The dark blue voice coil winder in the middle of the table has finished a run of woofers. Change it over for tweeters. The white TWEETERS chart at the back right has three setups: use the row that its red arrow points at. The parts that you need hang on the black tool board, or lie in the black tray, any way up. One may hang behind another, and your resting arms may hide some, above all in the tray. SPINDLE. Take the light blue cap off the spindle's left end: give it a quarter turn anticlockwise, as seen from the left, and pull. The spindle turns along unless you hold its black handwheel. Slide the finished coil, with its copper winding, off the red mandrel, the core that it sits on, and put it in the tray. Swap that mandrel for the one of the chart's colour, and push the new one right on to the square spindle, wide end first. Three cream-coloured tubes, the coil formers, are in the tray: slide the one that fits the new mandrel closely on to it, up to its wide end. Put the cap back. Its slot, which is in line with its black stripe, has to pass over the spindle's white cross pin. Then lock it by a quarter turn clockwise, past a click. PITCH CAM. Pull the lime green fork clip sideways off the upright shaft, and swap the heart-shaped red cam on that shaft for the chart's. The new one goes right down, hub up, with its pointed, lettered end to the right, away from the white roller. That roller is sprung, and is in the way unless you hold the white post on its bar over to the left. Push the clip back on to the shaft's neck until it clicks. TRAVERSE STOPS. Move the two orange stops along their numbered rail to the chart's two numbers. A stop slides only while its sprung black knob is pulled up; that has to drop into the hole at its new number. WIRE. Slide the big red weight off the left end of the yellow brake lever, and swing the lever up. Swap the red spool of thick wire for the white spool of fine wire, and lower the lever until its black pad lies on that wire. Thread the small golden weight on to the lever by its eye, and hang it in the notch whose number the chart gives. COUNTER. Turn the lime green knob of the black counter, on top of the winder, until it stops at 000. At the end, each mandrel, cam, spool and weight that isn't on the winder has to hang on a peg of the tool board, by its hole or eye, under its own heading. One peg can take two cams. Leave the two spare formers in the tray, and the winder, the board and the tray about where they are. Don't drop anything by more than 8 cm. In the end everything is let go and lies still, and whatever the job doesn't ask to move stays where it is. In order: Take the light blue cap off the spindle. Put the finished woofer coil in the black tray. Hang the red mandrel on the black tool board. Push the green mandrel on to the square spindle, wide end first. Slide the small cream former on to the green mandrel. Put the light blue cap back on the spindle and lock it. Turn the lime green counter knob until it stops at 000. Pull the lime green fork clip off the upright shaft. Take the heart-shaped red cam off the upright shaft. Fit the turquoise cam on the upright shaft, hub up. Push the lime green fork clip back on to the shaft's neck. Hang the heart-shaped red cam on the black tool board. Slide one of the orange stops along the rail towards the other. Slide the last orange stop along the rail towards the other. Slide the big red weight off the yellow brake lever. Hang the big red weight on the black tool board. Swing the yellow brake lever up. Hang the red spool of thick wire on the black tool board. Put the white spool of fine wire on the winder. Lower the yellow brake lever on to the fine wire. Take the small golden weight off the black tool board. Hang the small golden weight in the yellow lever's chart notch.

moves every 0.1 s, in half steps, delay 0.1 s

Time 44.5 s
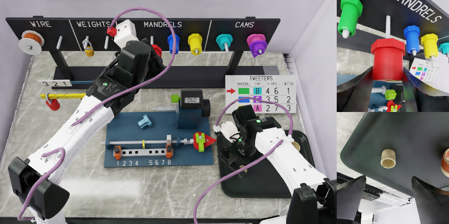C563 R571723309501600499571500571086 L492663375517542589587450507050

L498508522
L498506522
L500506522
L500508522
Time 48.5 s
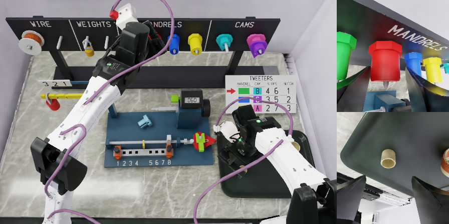C563 R571723309501600499570500571086 L492664392518540590586449505065

L497516491493500503500
L497518491493500503500
L495514492493500503500
L495508492
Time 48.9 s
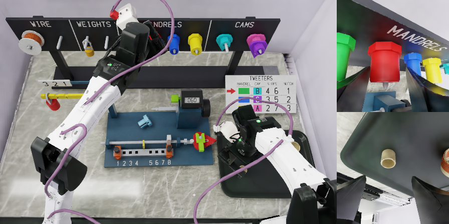C563 R571723309501600499570500571086 L492665392518540590586449506066

L496498495499500502500
L500492478501498498500
L504486464
L500478441504496500500
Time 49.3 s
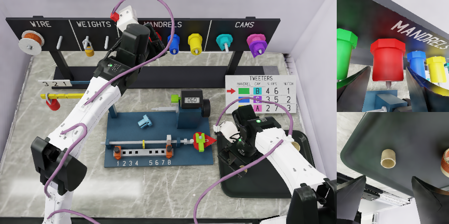C563 R571723309501600499570500571086 L492668391518543588587451507066

L495458427511494502500
L471454417515496524500
L447452416522498547500
L421454435527500572500
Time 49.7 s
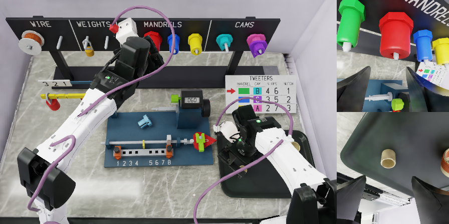C563 R571723309501600499570500571086 L490668379516545588590457506066

L407462449530502591500
L422474492527502598500
L442486524525504602500
L468488541519504581500
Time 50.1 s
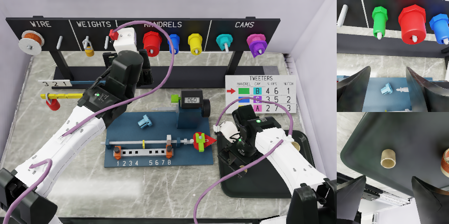C563 R571723309501600499570500571086 L478664371503539592600493499066

L485500542513502565500
L494514551503502540500
L497514560499502523500
L498498551501500510500
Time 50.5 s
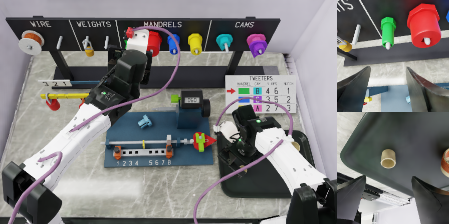C563 R571723309501600499570500571086 L475665376496535594597523496066

L498492537
L499496521
L507498512
L508504510
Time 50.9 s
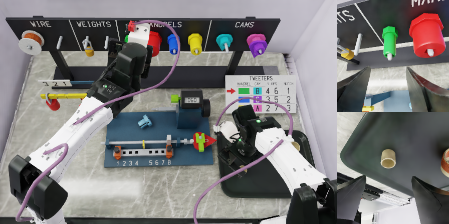C563 R571723309501600499570500571086 L474664380495534594597525496066

L508506510
L507506512
L506506509
L504508505
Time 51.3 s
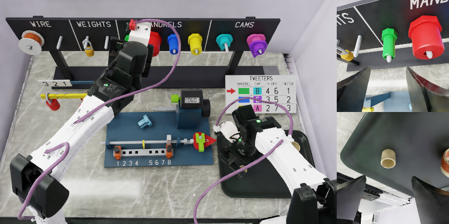C563 R571723309501600499570500571086 L475663381495534594597525496066

L502504501
hold
hold
hold
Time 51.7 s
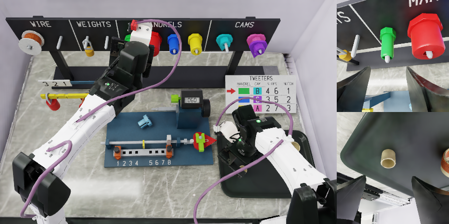C563 R571723309501600499570500571086 L475665381495535594596526496066

hold
hold
L507494493504496457500
L515490488508492414495
L511484483508488388500
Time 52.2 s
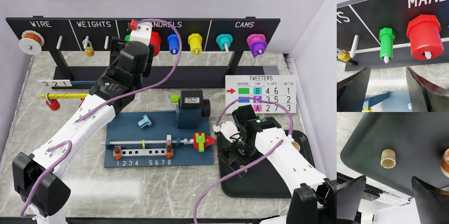C563 R571723309501600499570500571086 L476665381497535594598520496065

L503470481509486379500
L502446482515486377500
L505440482515486377500
L504452479514488383500
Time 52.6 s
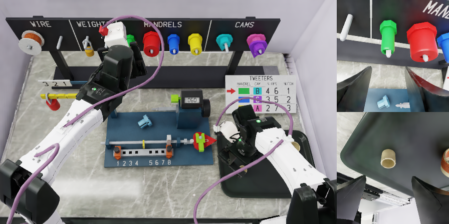C563 R571723309501600499570500571086 L475667379506534594596472504062

L501458479512488386500
L500472481508490410500
L499478483507492431500
L500482507504496457500
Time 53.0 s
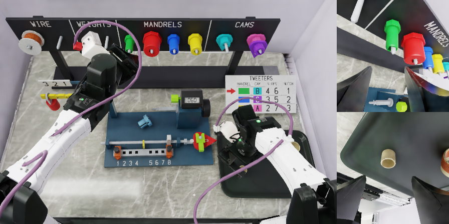C563 R571723309501600499570500571086 L474667377512529595573433511062

L498490529500500478500
L494490532502500489500
L496492528
L499500509
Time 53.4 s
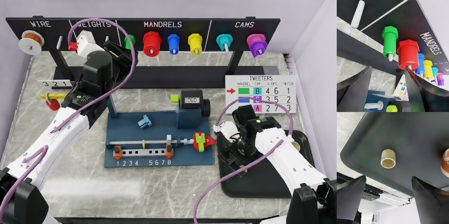C563 R571723309501600499570500571086 L473665380514528595566425512062

L501496503
L501492503
L499492502
L498492503
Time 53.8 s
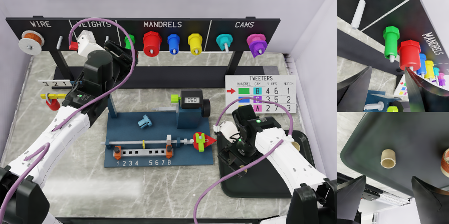C563 R571723309501600499570500571086 L473666381515528595566425512062

L498492503
L498492503
L501494503
L502494501
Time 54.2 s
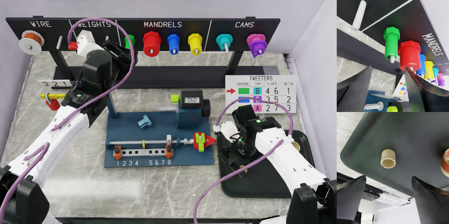C563 R571723309501600499570500571086 L473666381515528595565425512062

L502494501
L502494501
L502496501
hold
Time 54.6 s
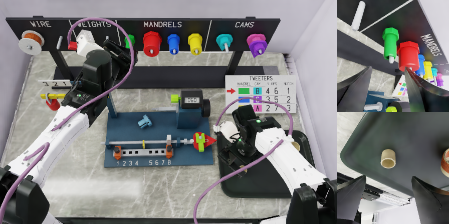C563 R571723309501600499570500571086 L473666381515527595564424512062

hold
hold
hold
L502502516
L504502531502502501500
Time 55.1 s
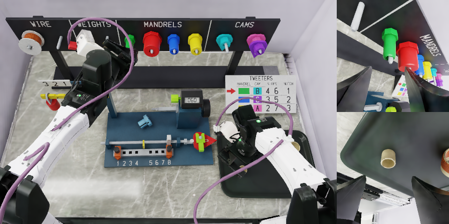C563 R571723309501600499570500571086 L473665381515527595564424511062

L502506544
L499516549
L496516543
L498512537
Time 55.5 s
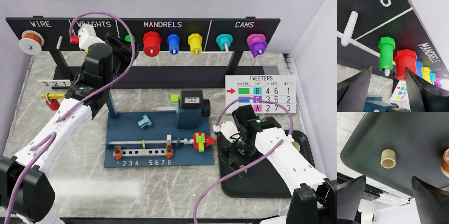C563 R571723309501600499570500571086 L474665388515526595563423511062

L499508523
L497506515
L496508507
L496510502
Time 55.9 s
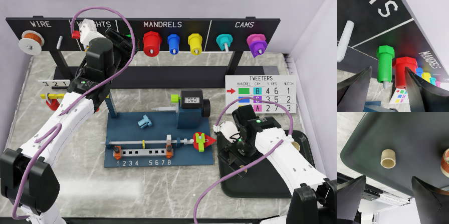C563 R571723309501600499570500571086 L474665392516525596563423510062

L496510502
L497512501
L497512501
L497510501
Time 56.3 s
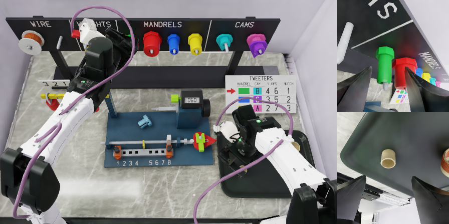C563 R571723309501600499570500571086 L474665392516525596563423510062

L498508499
L498508499
L498506499
L498504499
